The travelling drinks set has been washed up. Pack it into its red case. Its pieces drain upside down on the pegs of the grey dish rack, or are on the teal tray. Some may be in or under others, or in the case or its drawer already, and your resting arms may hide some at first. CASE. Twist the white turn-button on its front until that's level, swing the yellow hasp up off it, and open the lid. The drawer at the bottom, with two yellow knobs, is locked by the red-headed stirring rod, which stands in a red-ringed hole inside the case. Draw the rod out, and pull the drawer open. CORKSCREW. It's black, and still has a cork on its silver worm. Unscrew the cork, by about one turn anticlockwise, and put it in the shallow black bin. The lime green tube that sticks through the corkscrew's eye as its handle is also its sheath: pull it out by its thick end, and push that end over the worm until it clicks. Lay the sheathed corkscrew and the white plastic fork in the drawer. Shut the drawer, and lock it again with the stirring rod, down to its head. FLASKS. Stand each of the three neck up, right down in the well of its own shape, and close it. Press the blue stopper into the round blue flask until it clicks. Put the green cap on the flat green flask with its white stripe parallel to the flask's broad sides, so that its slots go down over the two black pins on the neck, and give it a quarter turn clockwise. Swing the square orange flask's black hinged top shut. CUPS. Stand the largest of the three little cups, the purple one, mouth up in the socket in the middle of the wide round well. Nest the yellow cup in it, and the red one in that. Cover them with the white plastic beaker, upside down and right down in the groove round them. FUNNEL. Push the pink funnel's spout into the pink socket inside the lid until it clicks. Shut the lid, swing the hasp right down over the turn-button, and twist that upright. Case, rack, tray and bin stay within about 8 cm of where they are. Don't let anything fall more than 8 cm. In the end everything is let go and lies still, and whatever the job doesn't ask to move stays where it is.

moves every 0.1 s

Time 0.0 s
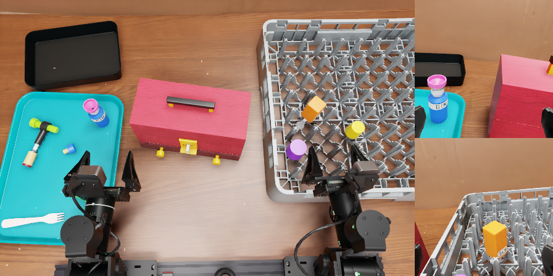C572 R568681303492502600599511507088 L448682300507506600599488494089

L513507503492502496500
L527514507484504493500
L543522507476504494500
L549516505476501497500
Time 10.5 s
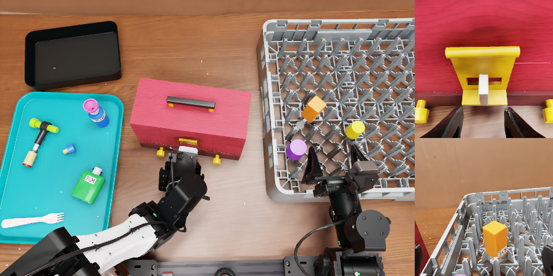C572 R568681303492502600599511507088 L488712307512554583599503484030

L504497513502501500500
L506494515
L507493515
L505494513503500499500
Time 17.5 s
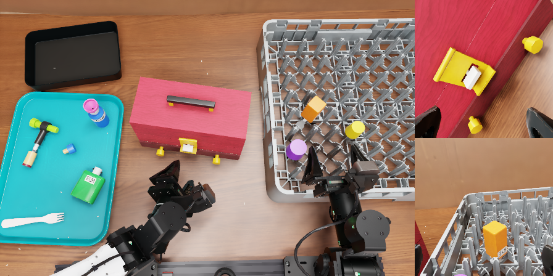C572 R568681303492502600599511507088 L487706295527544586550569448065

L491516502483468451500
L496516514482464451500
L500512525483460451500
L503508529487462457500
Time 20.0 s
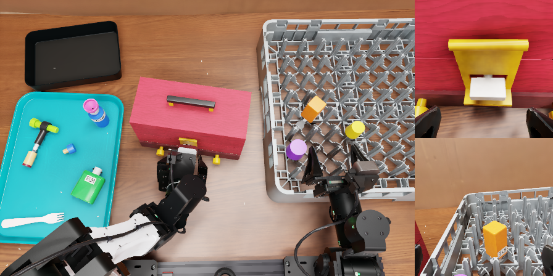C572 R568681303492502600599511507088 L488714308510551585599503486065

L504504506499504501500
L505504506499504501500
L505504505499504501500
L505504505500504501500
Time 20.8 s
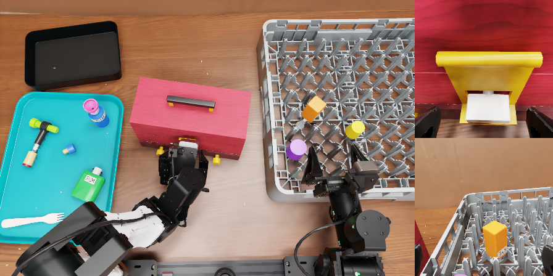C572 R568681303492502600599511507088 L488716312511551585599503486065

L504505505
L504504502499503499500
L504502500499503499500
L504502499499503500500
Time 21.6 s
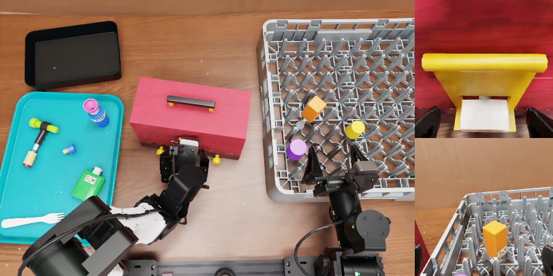C572 R568681303492502600599511507088 L489717313512552585599502484065

hold
hold
L500500500500500500474
L499500500500500500474
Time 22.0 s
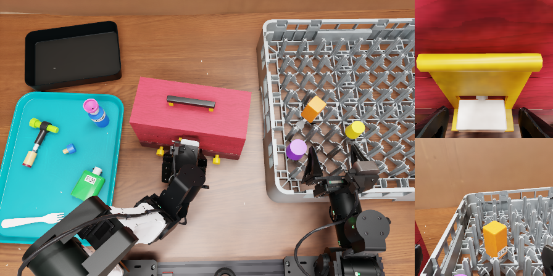C572 R568681303492502600599511507088 L489717313513552585599502484047

L499500500500500500487
hold
hold
hold
L500500500500500500507
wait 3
L497498489
L494495478500499500500
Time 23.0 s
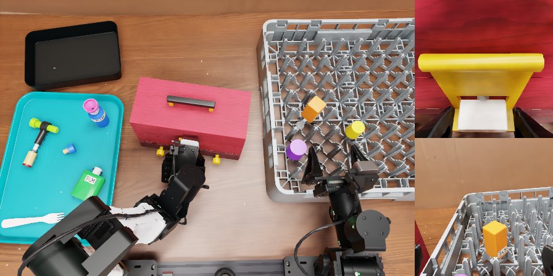C572 R568681303492502600599511507088 L489717312513552584599502483043

L492491472
L491488473
L492483479502497500500
L492479482503497500500
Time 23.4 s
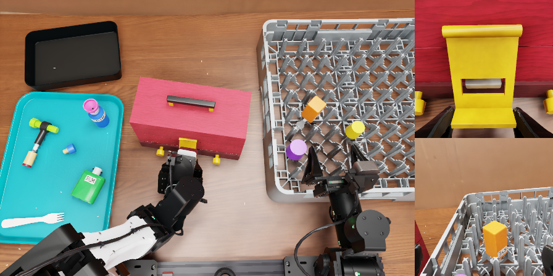C572 R568681303492502600599511507088 L488714305514554583598502482043

L496468491504497498500
L500459500506496496500
L501454510506495496500
L501450519507495497500
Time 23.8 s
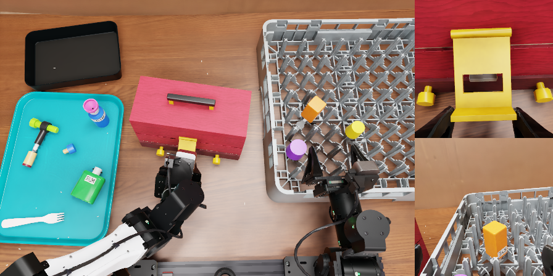C572 R568681303492502600599511507088 L487708302515557581598503480043

L503441527508496496500
L504434535509496496500
L506437542508497497500
L506448543505497499500
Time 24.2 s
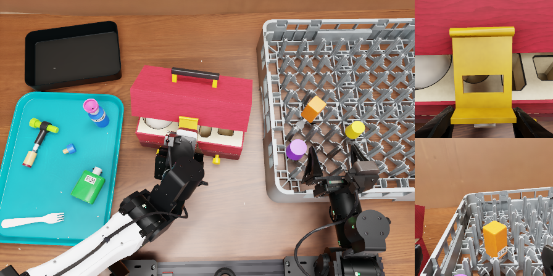C572 R568681303492502600599511507088 L489694311514554583598502482043

L506456541501498500500
L505458539
L505458540499499500500
L505461543498499500500
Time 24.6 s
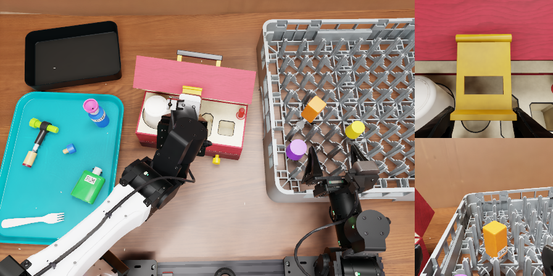C572 R568681303492502600599511507088 L491681324513556582599501483043

L506470544496499501500
L506476545496500501500
L506483547496500501500
L506487548496500501500
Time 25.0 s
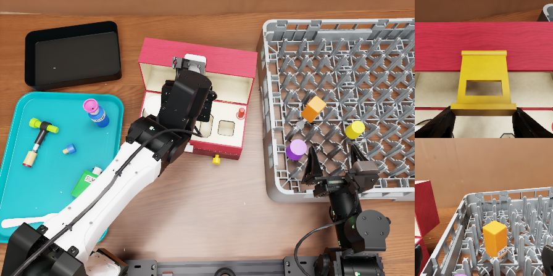C572 R568681303492502600599511507088 L494675340513562578599501483043

L505492544496499501500
L504495539497499501500
L503497532498499501500
L502498528
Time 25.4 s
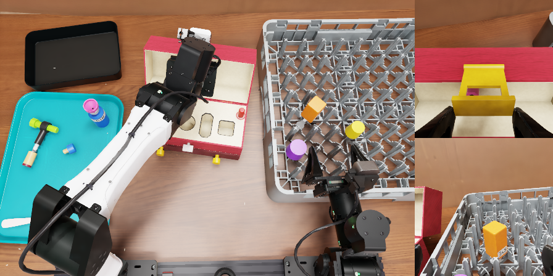C572 R568681303492502600599511507088 L496676352513566574598501482043

L502497526499499500500
L502496526
L501495519
L500495513
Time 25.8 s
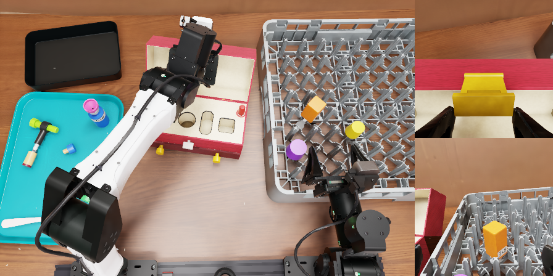C572 R568681303492502600599511507088 L496676357513567573598500482043

L499496507
L499497506
L499498505
L499499505
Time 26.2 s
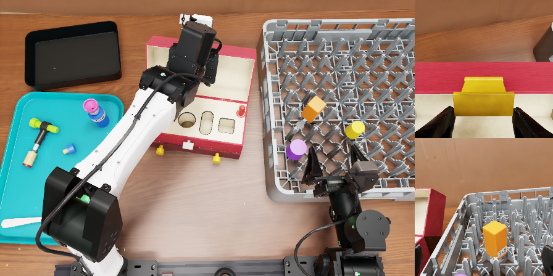C572 R568681303492502600599511507088 L497675358513567573598500482043

L499499504
L499500503
L499501501
L498501501
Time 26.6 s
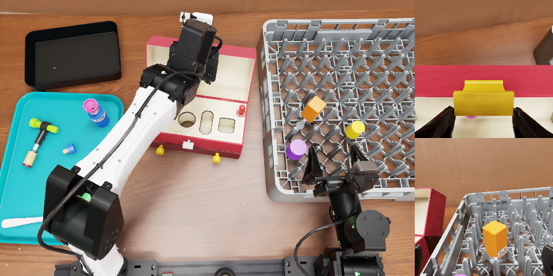C572 R568681303492502600599511507088 L497675359513566574598500483043

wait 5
L498502500
L499502500
L499502500
L499502500
L499502500
L499501499
L499501500
L499501500
hold
L499501499
L499501499500499501538
L499501499500499501538
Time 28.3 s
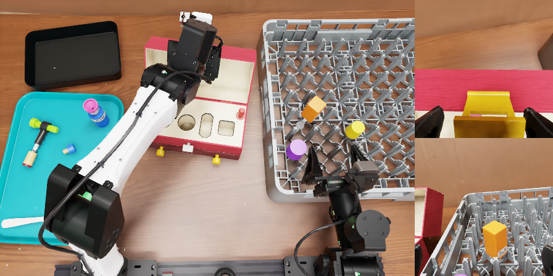C572 R568681303492502600599511507088 L495675360509566574599503485070

L502500498500501499520
L505496497500502497500
L506496496500503497500
L505496497500503497500
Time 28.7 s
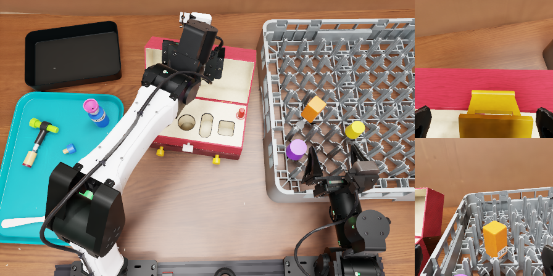C572 R568681303492502600599511507088 L495676360508566575599504486080

L505497497500503497500
L504496497500502498500
L502497497
L501496498
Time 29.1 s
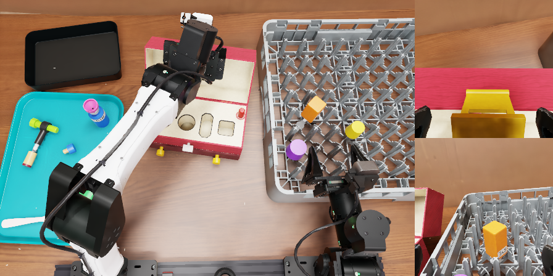C572 R568681303492502600599511507088 L496676360511567574599502484080

L500476487502500498500
L500455477503501498500
L499452475502500498500
L500457480502499499500
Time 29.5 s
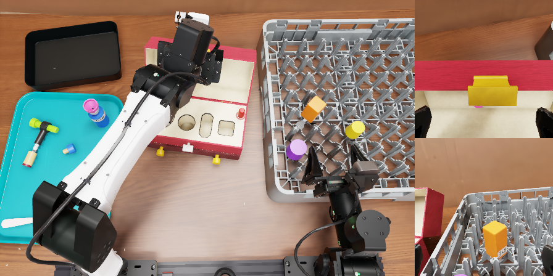C572 R568681303492502600599511507088 L494667353511568573599502483080

L503472491502499498500
L503486498
L502492501
L502492501
L502492501
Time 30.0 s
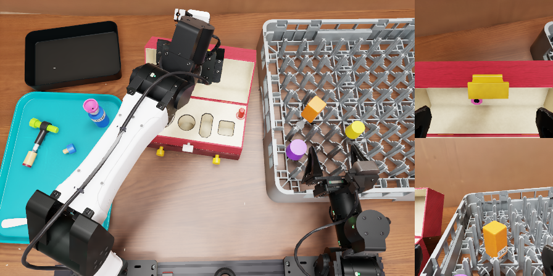C572 R568681303492502600599511507088 L494664351512567573598501483080

L502492501
L502493501
L501495501
hold
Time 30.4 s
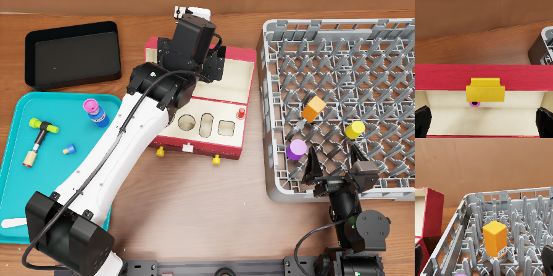C572 R568681303492502600599511507088 L495662352512566574599500484080

hold
hold
hold
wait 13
R487489505488494496500 L495510483499500502500
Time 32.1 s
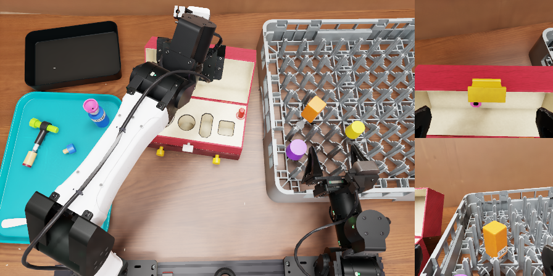C572 R568682303492505600599511507088 L495662351511566574599501484080

R474479509477488491500 L489518467498501503500
R457465523468480485500 L480526445497501504500
R447454535469476482500 L474521434500501503500
R440469546470474481500 L471522431502501503500
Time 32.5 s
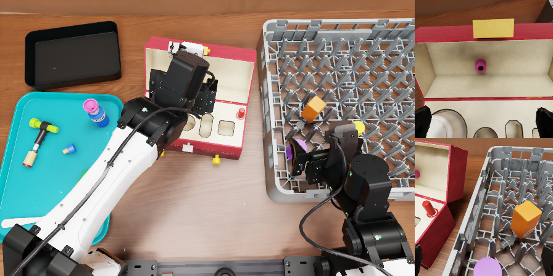C572 R554678311476550583597506525088 L490670334510569571598504482080

R438484550472474481500 L470529433503501503500
R437501547476475482460 L470541438502500504464
R436510545479475484460 L470550440501500505464
R446515537484479487473 L470556446502500505482
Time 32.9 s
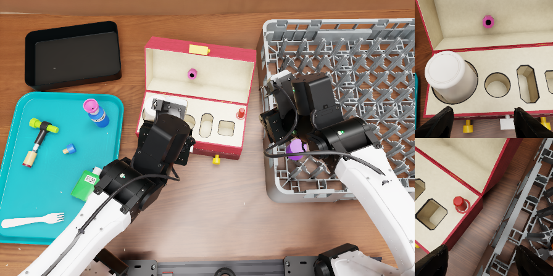C572 R534684325472582549587501548047 L481682313510568573597508479045

R456519531488484490491 L470560450502499506500
R471519519495489495500 L473571468496496512500
R480517513500493498500 L476581485490494518500
R489507508502496500500 L482570507488491518500
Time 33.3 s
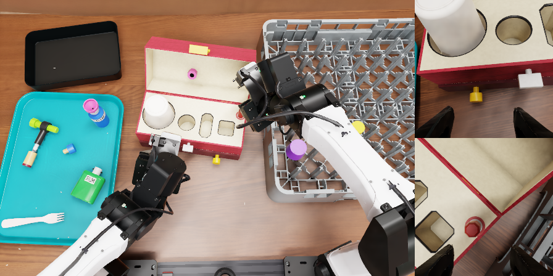C572 R526692331473588539582500557040 L475702304501571570596518480045

R493502503501497500500 L484559518488490516500
R495501501 L489537519495493509500
R495500501 L493521518501496503500
R495500501 L495507512503499501500
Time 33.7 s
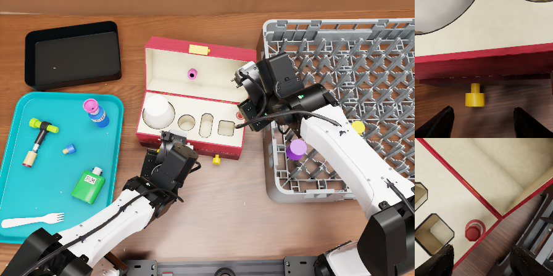C572 R525693331473588538582500558040 L474716310491576565595525483045

R495500501 L493505504
R496499502 L493504500
R497498502 L494504500
R498497502 L493504499
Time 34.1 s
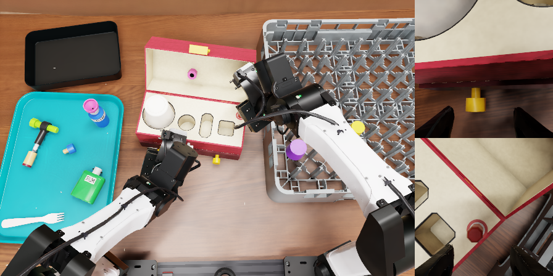C572 R525694331473589538581500559040 L474716310491575565595526483045

R498496502 L493504499
R498496502 L494504498
R498496502 L495505497
R498496502 L495505496
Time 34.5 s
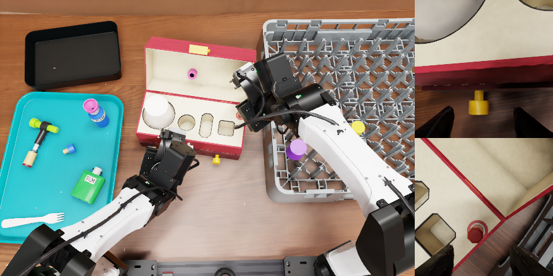C572 R525693331473588538581500559040 L473716311490575565595527483045

R498497501 L496504497
L498502498
hold
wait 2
R498502501500501501500 L499502501
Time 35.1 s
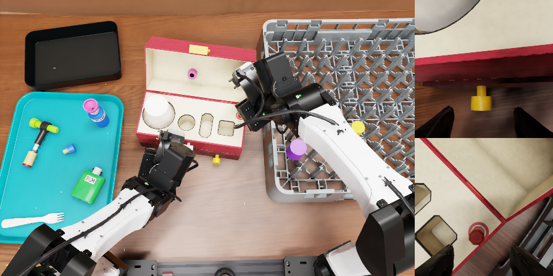C572 R524693332472588538581500559040 L472717310489575565595527484045

R496504501500502501500 L498505502
R496506499500503501500 L497507502
R496510498499503501500 L497509501
R499514497498503500500 L497509502499500500500
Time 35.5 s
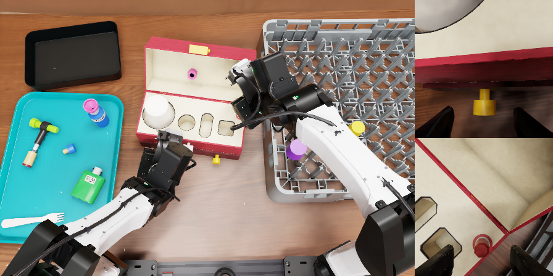C572 R521691333469585542581500559040 L471718311489575566595528485045

R501518495496503499500 L498508502
R503522494495503498500 L499509501
R505524494495503498500 L500510501
R506524493496503497500 L500510501
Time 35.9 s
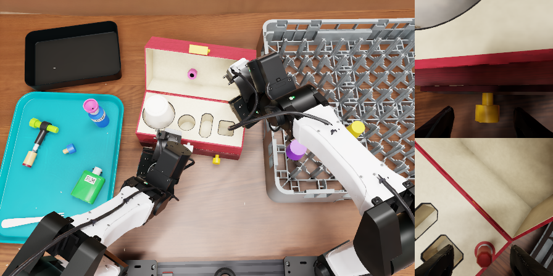C572 R520693334469585542581501558040 L470721312488574566595528486045

R506524493496503497500 L500510501
R506525494496502497500 L501510501
R507524494495502497500 L501510501
R507525493495501497500 L501510501
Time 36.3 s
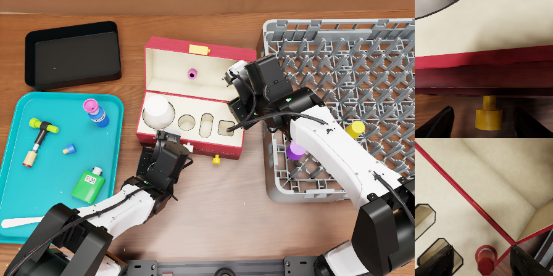C572 R519695335468585542581501558040 L469723313487574566595528486045

R506524493496501496500 L501510501
R506524493496500496500 L502510501
R507521493496500496500 L502508500498502499500
R507519492496501497500 L502505499498502499500
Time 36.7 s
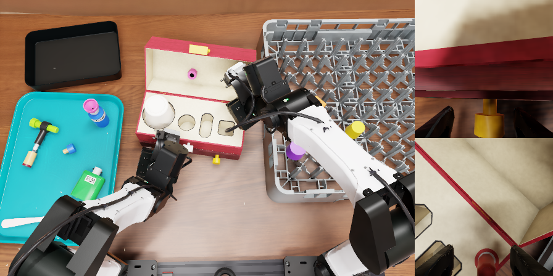C572 R519698335468585542581501559040 L469725314487574566595529486045

R508517492497501497500 L503503499
R508516492497501497500 L503502499
R508515492497501496500 L504502499
R508514492497501497500 L504502499
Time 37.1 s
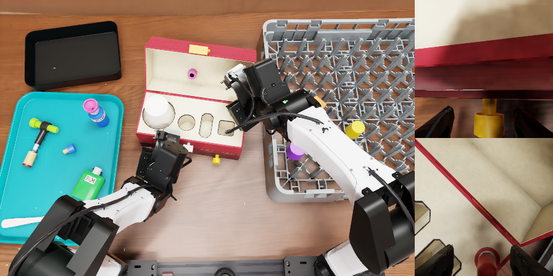C572 R519699334469586541581501559040 L469725314488575566595528485044

R506511494497501497500 L503502499
R504506497 L502502500
R503503499 L502501500
R503502499 L501501499
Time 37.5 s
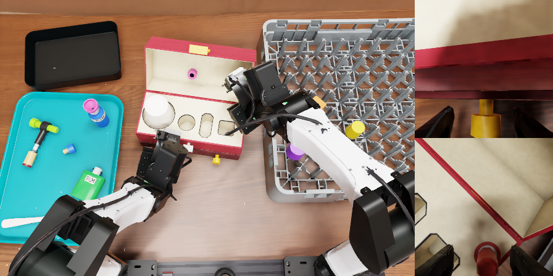C572 R520701333470587540581501558040 L469725314489575565595527485044

R502503499
R502502499
R501502499
hold
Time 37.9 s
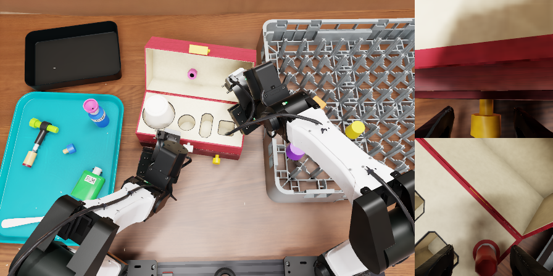C572 R520701333471587540581501558040 L469725314489575565595527485044

hold
R500501500500500500469 L500501500500500500471
R500500500500500500469 L500501500500500500471
R500500500500500500486 L499500500500500500486
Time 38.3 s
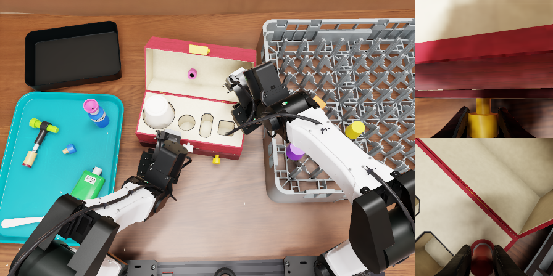C572 R521701333472587540582499557015 L470726314490575565595527484021

R498500499500499501494 L499499500500500500495
R498500499500499501494 L499499500500500500495
R498500499500499501495 L499499501501500500495
R498500499500499501504 L499499500500500500505
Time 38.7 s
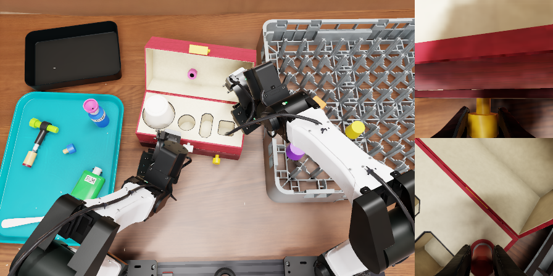C572 R521702333472587540582499557015 L470726314490575565595527484021

R498500499
hold
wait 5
R497490501
R496480504502500502500
